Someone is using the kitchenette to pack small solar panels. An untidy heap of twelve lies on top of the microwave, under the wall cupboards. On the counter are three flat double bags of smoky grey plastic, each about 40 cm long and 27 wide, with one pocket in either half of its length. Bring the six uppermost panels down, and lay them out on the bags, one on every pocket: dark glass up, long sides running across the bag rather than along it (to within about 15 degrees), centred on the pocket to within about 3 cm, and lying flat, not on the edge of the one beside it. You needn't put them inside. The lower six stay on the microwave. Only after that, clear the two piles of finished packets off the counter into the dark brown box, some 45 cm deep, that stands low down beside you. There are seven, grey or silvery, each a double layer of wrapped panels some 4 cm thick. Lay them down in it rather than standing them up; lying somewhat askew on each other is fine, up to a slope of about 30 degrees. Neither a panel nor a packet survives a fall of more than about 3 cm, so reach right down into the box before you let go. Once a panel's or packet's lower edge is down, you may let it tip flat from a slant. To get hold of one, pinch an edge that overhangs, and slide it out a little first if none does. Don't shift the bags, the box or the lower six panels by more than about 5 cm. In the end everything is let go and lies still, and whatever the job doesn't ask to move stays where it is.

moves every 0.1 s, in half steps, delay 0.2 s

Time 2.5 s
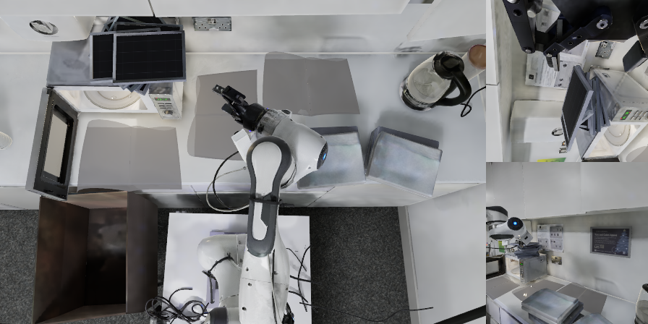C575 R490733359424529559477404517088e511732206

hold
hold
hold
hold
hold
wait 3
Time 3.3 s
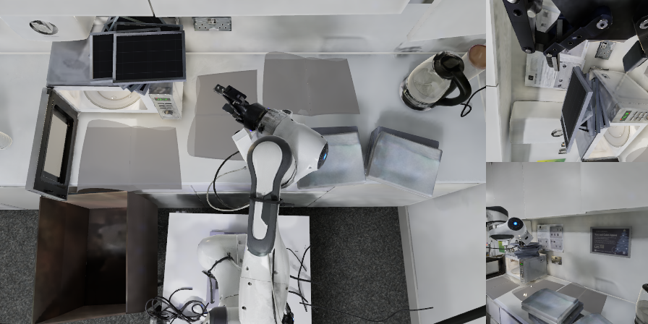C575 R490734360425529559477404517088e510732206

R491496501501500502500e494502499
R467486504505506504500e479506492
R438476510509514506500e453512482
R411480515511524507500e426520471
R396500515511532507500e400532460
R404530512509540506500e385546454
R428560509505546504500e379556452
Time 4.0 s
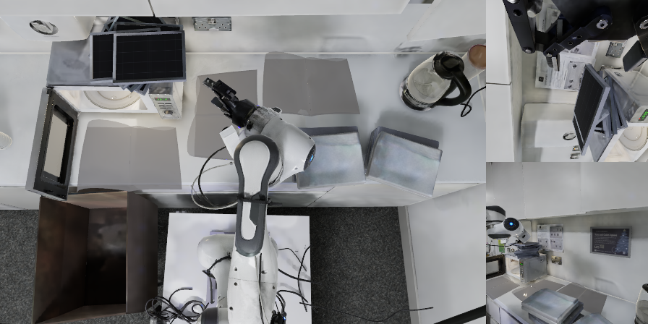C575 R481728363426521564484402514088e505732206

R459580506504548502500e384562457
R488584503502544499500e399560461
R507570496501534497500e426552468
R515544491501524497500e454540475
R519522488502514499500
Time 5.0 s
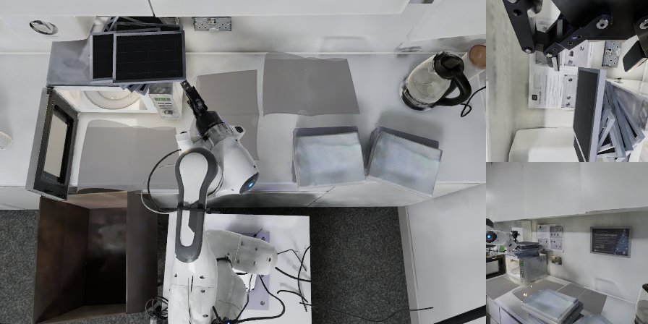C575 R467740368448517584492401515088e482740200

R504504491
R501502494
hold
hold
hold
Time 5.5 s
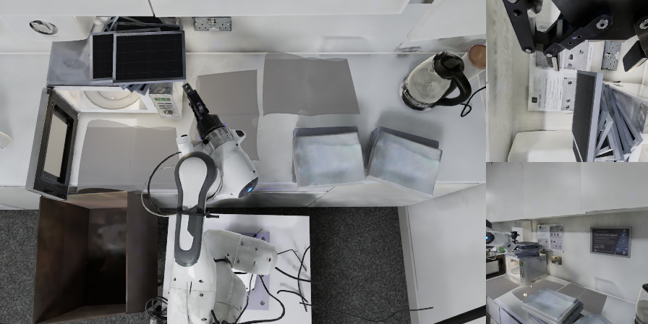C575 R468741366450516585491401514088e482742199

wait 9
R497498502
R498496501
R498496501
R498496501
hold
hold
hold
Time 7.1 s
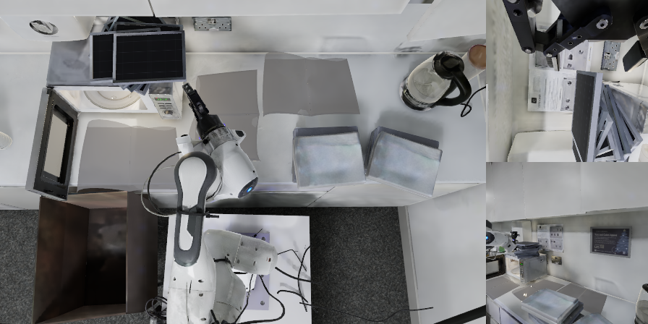C575 R468741366450516585492401514088e481742199

hold
R488522515510500505466
R476546529519500512466
R478552530519500507468
R480566540517502504460
R478560549518502503468
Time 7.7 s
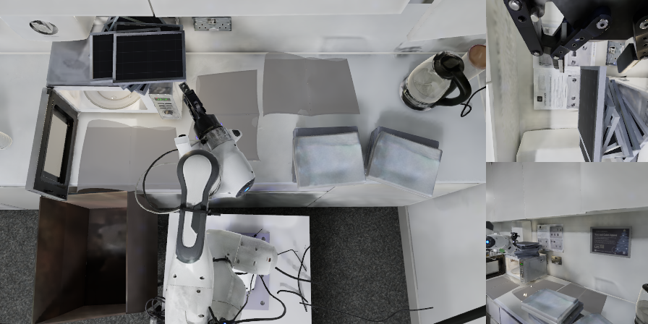C575 R465742368449509586498400509070e481741201

R480546540514500501478
R477532550511500498487
R470512558507498496500
R460500569507498496500
R459496575504498495500
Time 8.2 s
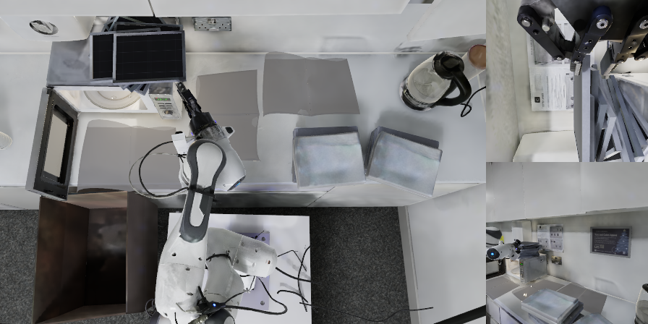C575 R460752377450501587502400502033e476736209

R470496561504498495500
R478498549504498495500
R484496536504500495500
R489498521504500495500
R493498511504500495500
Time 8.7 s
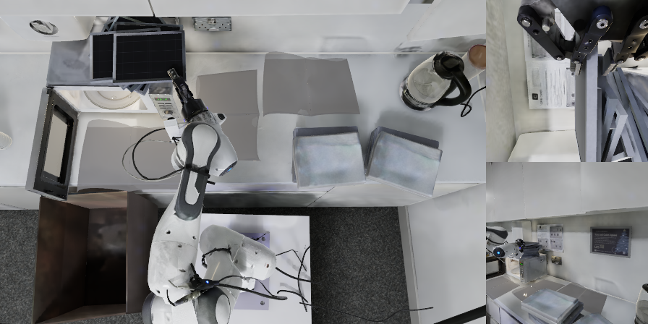C575 R455752387450500586502400502033e474730220

R498498504506500494500
R498498501506500494500
R498498501504500495500
R498498501504500495500
R498498501504500495467
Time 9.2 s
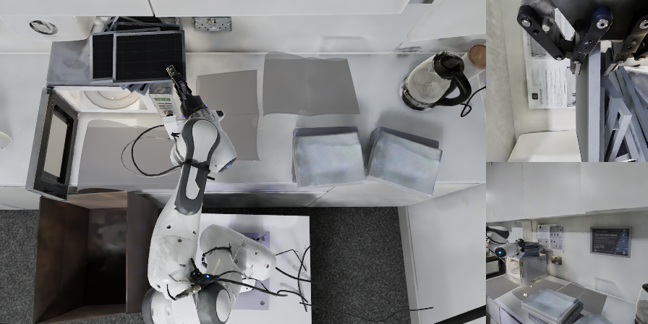C575 R454752389449500586502400501033e474729222

R498498501502500496467
R498498501502500499471
R500498500502500499480
R502502499500500500486
R502502499500500500486
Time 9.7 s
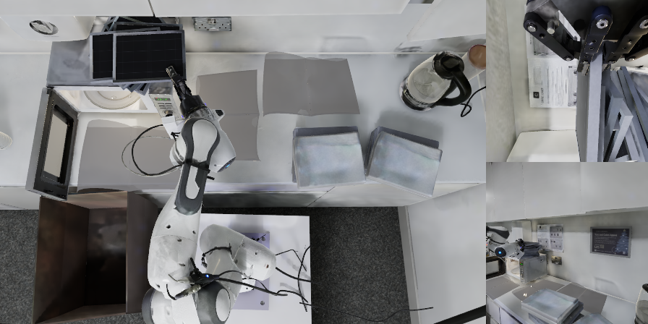C575 R453751389449499586500400499015e474729222

R502502499500500500486
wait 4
R502490499
R502478499
R505458492
R509438485
R509440485
R505444485
R499456484
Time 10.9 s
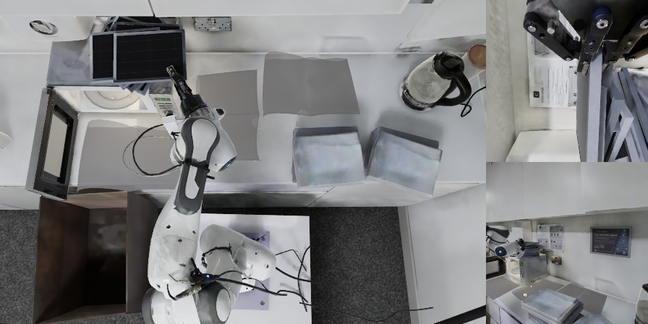C575 R454750389449500586498400499015e474729222

R495462484
R495464484
R496464486
R496468486
R496476490
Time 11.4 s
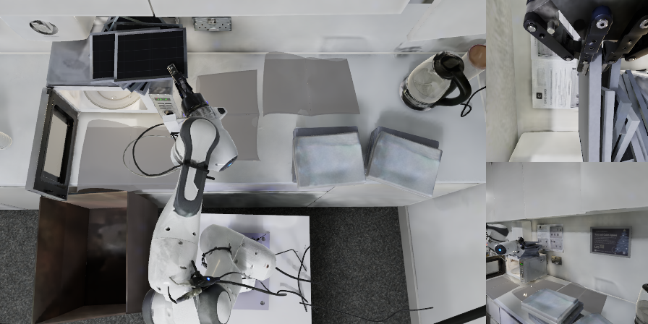C575 R455747389450500586498400499015e474729221

R500490496
hold
R502506503
R502506503
R502506503
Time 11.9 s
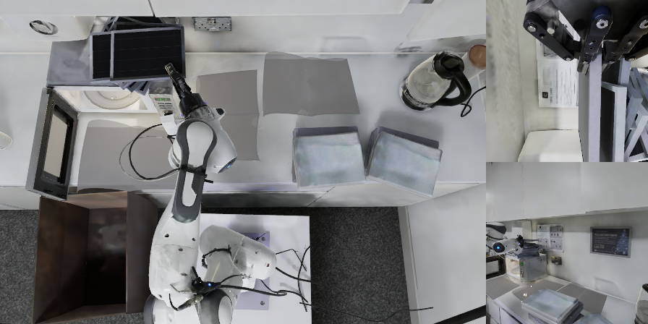C575 R454743387449499586500400499015e475730219

R531496500499508503490
R559486497500518504490
R569482493501520506490
R579476487503522508490
R586474482503524508490
R580478481503524508490
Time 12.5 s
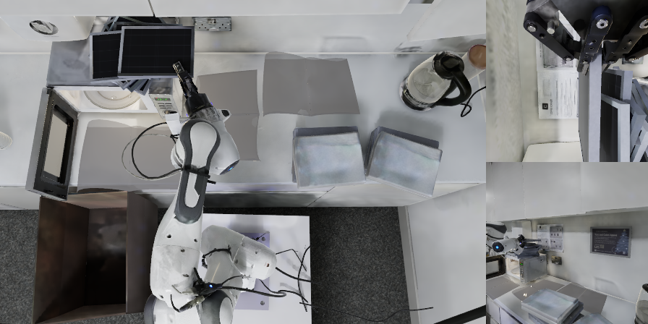C575 R462742387456499590502400500015e475730218

R584482481501526506490
R588484483499526506490
R582488485500524504490
R587492489498524504490
R592496490495524503490
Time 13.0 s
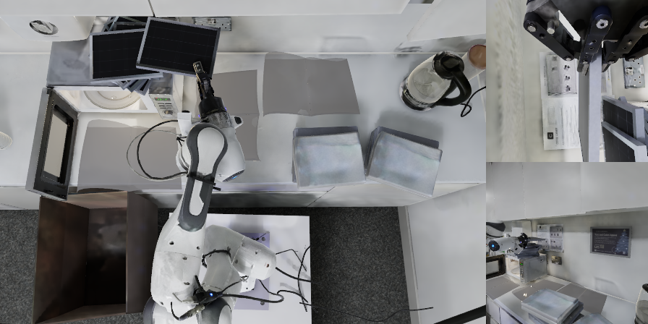C575 R477738386471499596506400500015e474732216

R584498491495522503490
R586500494492522503490
R589502496490524504490
R580504500490522504490
R583508505488522503490
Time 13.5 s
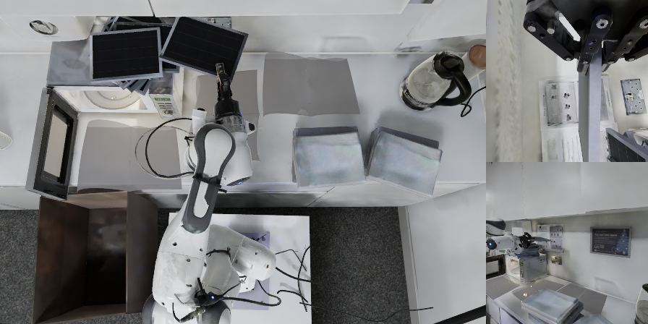C575 R494737384486502599510401504015e474732216

R586510510488522503490
R578508513488520503490
R582512518486522504490
R584518521484522505490
R575516522484520505490
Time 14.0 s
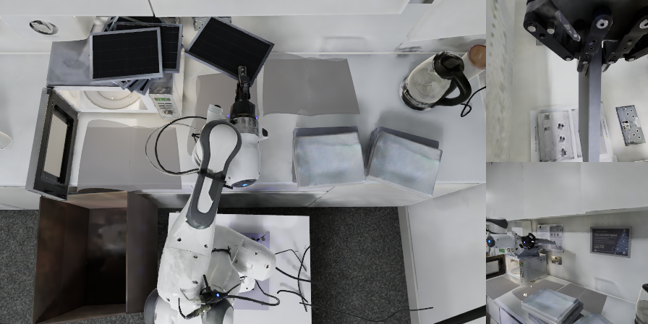C575 R510740383500510599513401510015e476730218

R576522524484520505490
R574528525484520508490
R564526524484518508490
R563532527484518508490
R566536530482518509490
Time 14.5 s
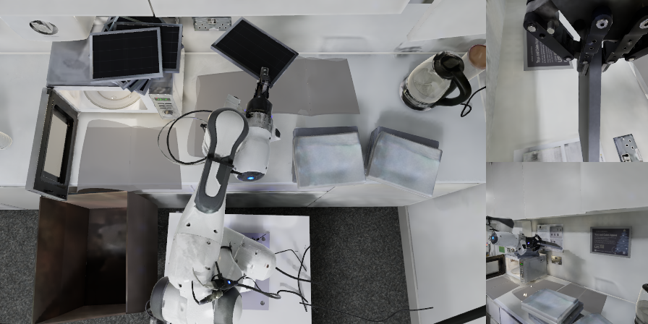C575 R527745385515521597519403518015e482725225

R557534531484516508490
R558540533484516508490
R557544535484516508490
R552538534484514505490
R553540536483516503490
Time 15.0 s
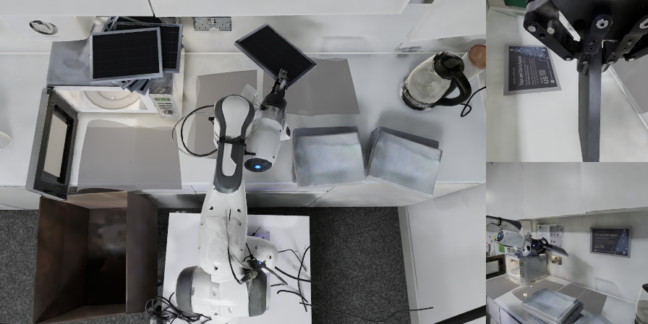C575 R541753387526532591529407524015e497719233

R555542536483516503490
R547538534485514502490
R546542537483514503490
R549546538484516505490
R541540536488514503490
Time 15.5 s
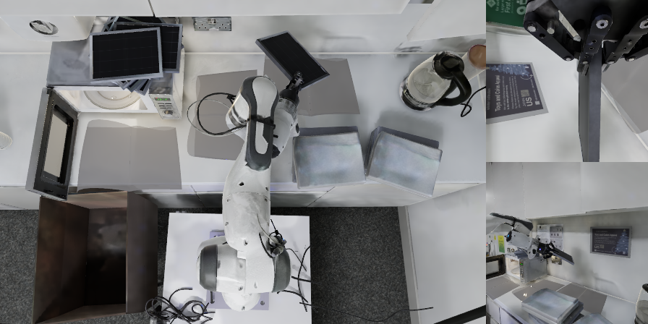C575 R554763390535543584539412529015e508717245

R543544539487514501490
R543550539488516503490
R536546536488514503490
R540550539489514502490
R543554539489516502490
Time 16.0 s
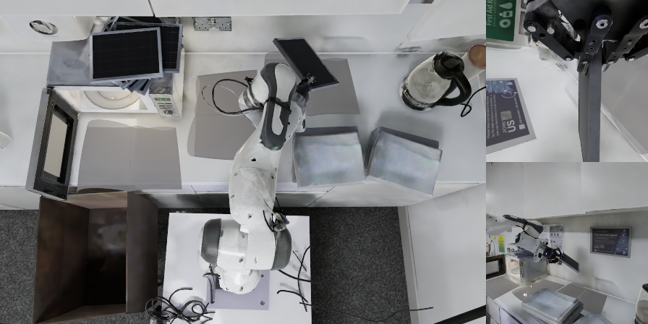C575 R565773394542551575547417529015e509716259

R536548536491514501490
R540554539492516503490
R545558538493520504490
R541554536496518505490
R545560538498520504490
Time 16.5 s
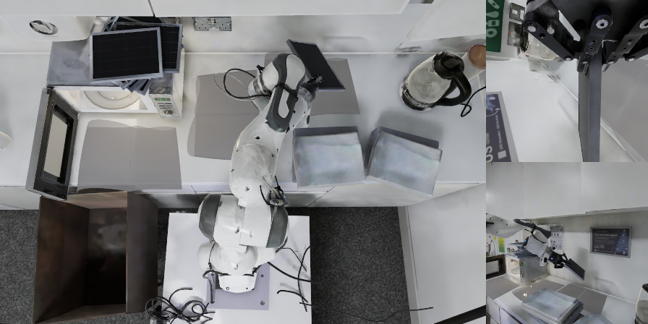C575 R575784398548556567553420528015e508718273

R546564540499520503490
R540558539498518501490
R541562543499518498490
R542566545501518497490
R538558542501516497490
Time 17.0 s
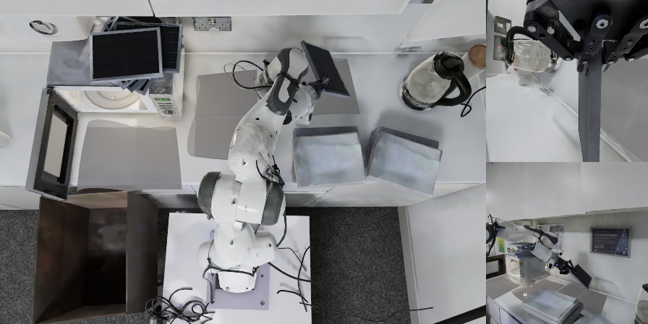C575 R584796401555559559560423521015e507723287

R536566543502516496490
R535564544504516495490
R532560544506516494490
R519542538504510495490
R515536535503508493490
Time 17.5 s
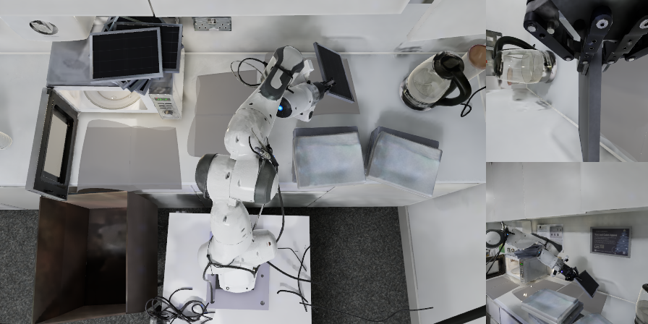C575 R593808405563558551562422512015e504731301

R514528534504506495490
R516524530504504495490
R514524527502504496490
R510522524
R506520522501502497490
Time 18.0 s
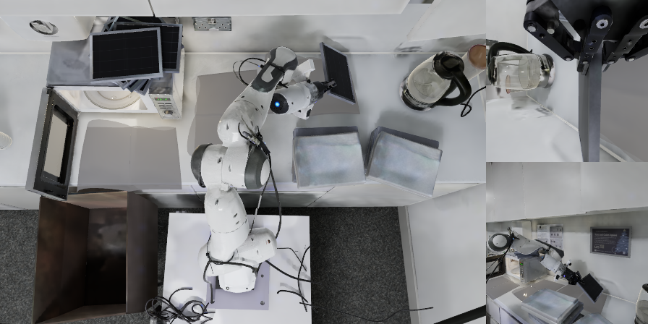C575 R597815408569555547561421505015e500739310

R509518518501502497490e486532527
R511518517501502497490e486532527
R509518515501502497490
R503516517
R498512515
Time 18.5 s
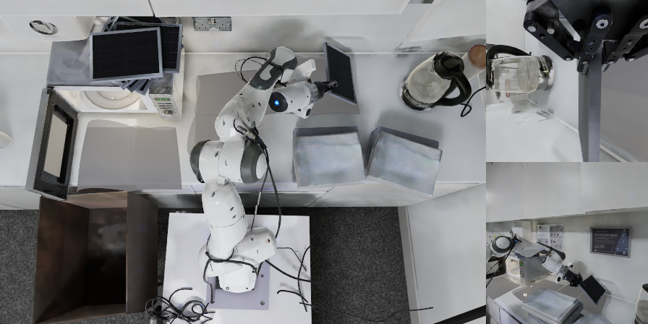C575 R599818410571554545560420501015e498744315

R495508515
R493504511
R494502509
R495504508
R495504508
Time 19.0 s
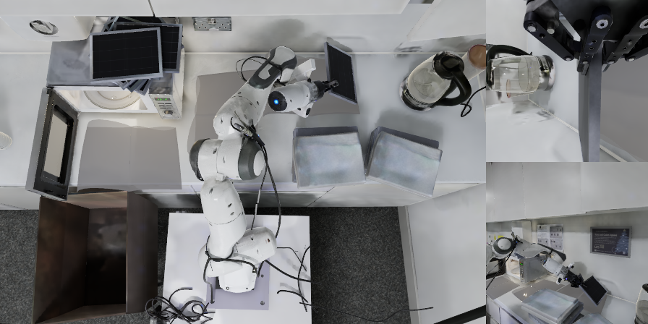C575 R600820411572553545559419501015e497746317

R496504505
hold
hold
hold
hold
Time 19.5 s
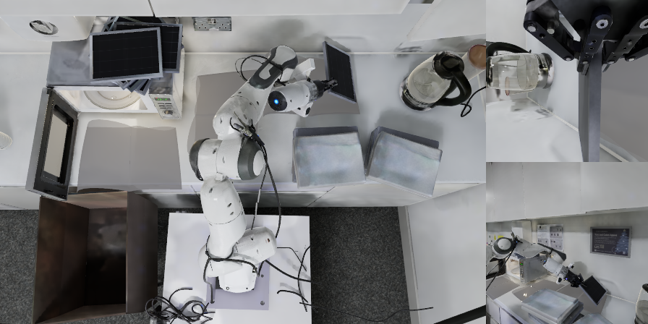C575 R599820412571553546559419502015e497746317

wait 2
R500516500504496500490
R502534499508492502490
R497544492507496500490
R495552484
R497546483
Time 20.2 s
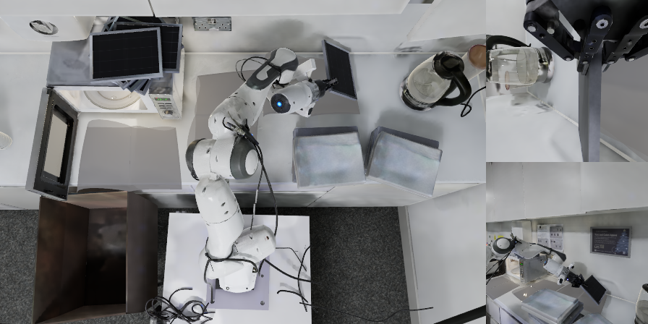C575 R600821414569552550559419502015e492749318

R504538483
R510524482501506502490
R512512481502506503490
R511504479503506505490
R507502481503506505490
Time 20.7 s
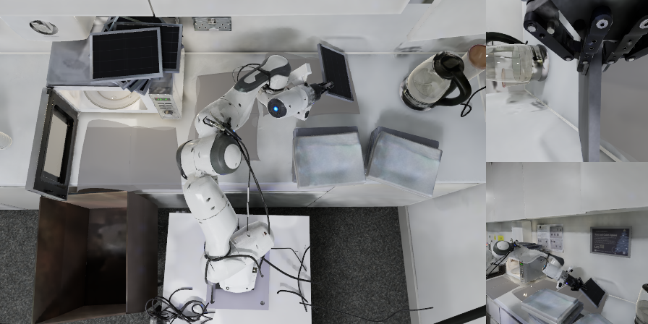C575 R598827414569551551557418504015e483757321

R506504482503506505519
R503508482501504506519
R503510482500504504518
R499514484500502504509
R493528488498500504512
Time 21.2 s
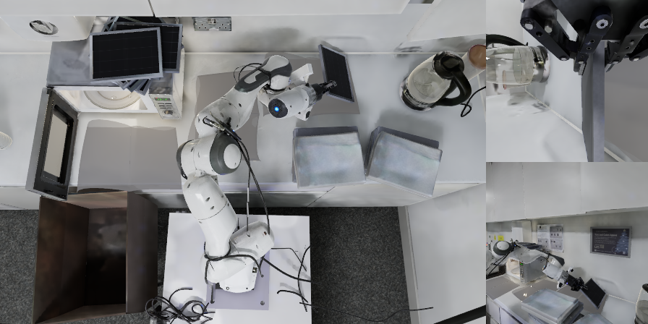C575 R600827413570550551558418501028e483757321

R485542491498500504511
R479558492497500502516
R479570492497500499506
R480578494496500498505
R483582492
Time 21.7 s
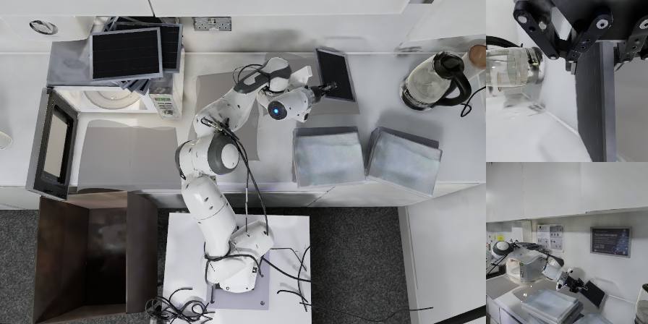C575 R598830413569552551560420500048e481758321

R471564492
R459542490
R445522491
R439510488
R446484484
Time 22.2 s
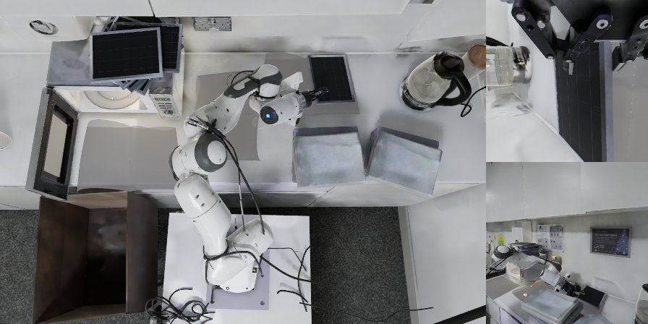C575 R591841413569552551560420502050e473767323

R457464480
R465444477
R471428476496504505500
R470402471494502506483
R465386465494500509483
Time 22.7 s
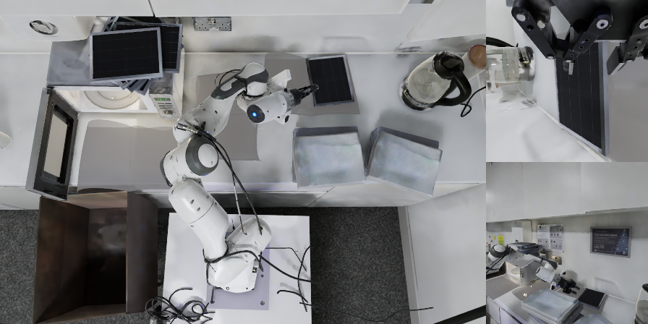C575 R581834414571549551557418500050e469764319

R458374462494496509487
R455368462492494510500
R461412468492494510500
R469456477492492510500
R481492484493492507500
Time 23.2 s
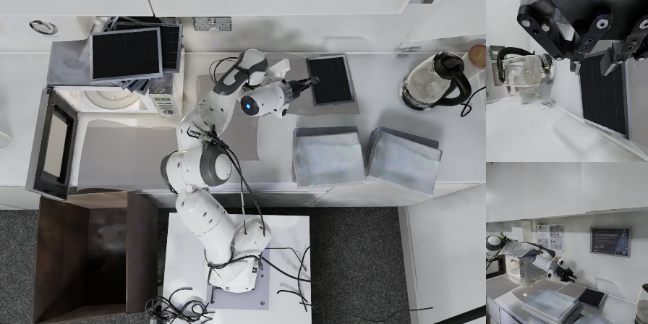C575 R577810410573547549556417496034e476746310

R489514486489494502500
R490524487488496500500
R489524493489496497500
R492514495492498498500
R498502497
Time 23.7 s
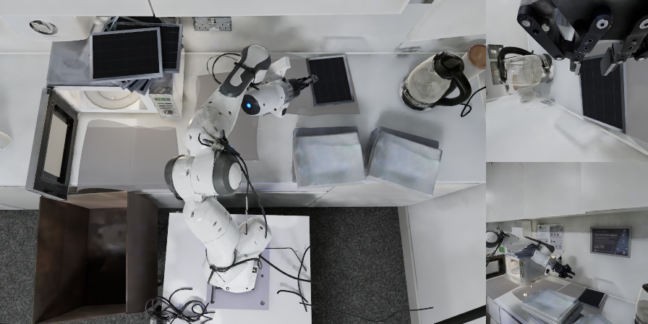C575 R575806408570551551560420498034e481737304

R503496498
R504494500
R503492501
R499494503
R497498502
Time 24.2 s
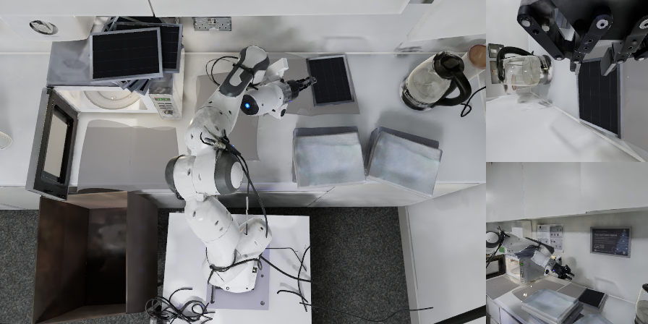C575 R574807407570552549559419501034e482737304

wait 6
R499502503501500502500e500500500
R493510504501498506500e508494497
R482520509503494512500e520486490
R466530514505490523500e534474479
R451530519508484532500e550460467
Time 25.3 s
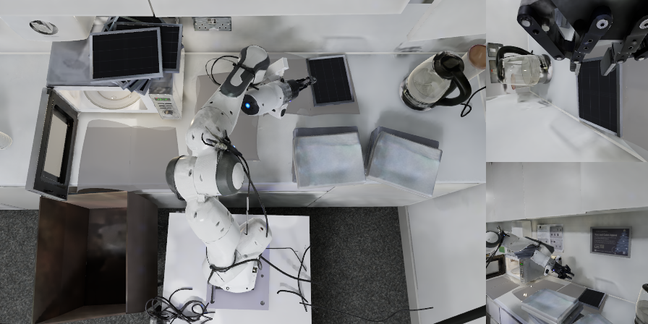C575 R573807407569552550560420502034e483736303

R431522526514478541500e565446448
R410504530519470547500e575434428
R387478530524464551500e583426406
R362444529530458552500e586422384
R340404523534454552500e583424364
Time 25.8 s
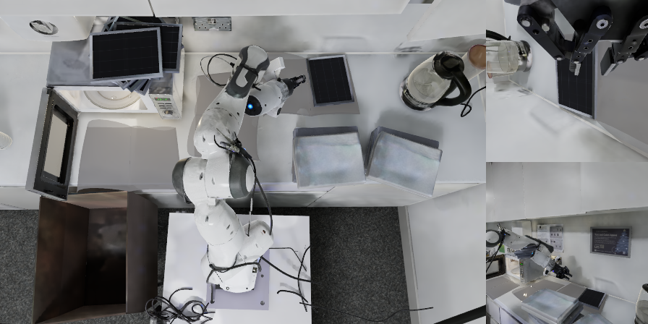C575 R563812413554560559572430505034e490731299

R325358514541450548500e576428345
R315316497546446540500e564438326
R303284474550442532500e549450310
R358348463535456523500e533468355
R359334443538456512500e514480348
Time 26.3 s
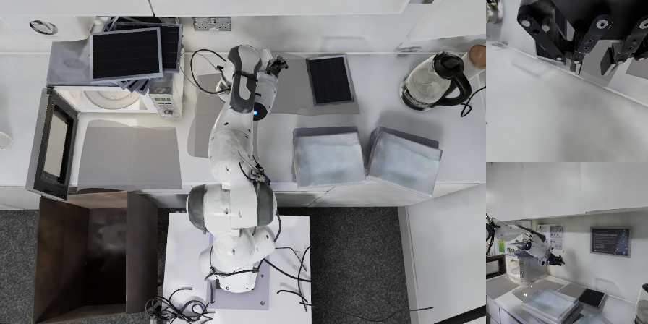C575 R534787421520552583584448513034e501720278

R343320425542452503500e496492338
R311296400549446491500e476504320
R359358413535460492500e477508359
R353366391535462485500e460522351
R339382376535460473500e441538348
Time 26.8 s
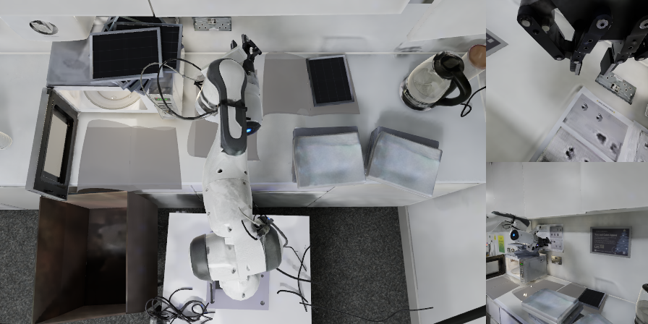C575 R503745412492526596580444521034e502717250

R311392361538458462500e416556341
R296420349536460452500e394576340
R303464352531466443500e379594349
R321516371524474436500e370608369
R347564397517480436500e367616394
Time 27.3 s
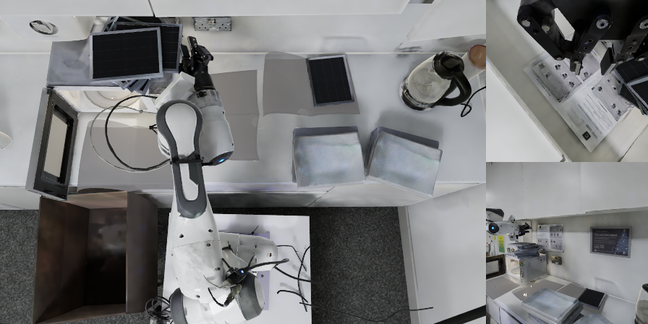C575 R466716389471504596559422521034e490724223

R378598427511486437500e370622418
R411620454505492440500e376622440
R440626476500498443500e386616460
R463622490499502449500e399608473
R483608499496504460500e417596483
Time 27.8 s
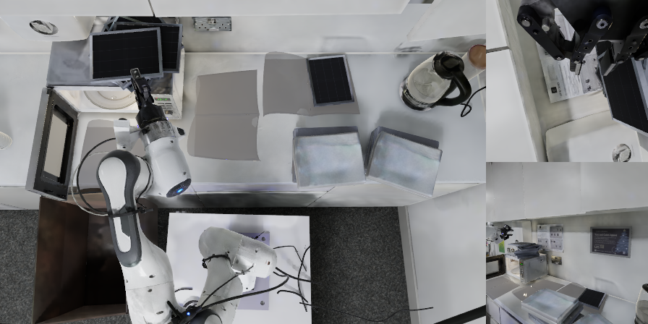C575 R433726370461506592519403515034e469743206

R498586504496504470500e435578491
R508558505494502483500e455556495
R513532506494502494500e473534498
R515516505
R514510503493500504500
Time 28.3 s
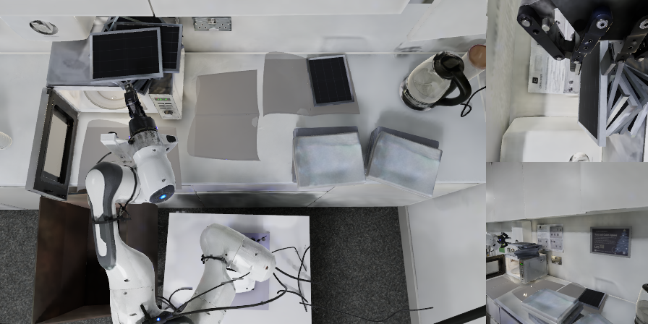C575 R427743369466515593493401513034e456757203

R512508504493498507500
R510508505493498507500
R511504503494500506500
R508500502496500505500
R503498498
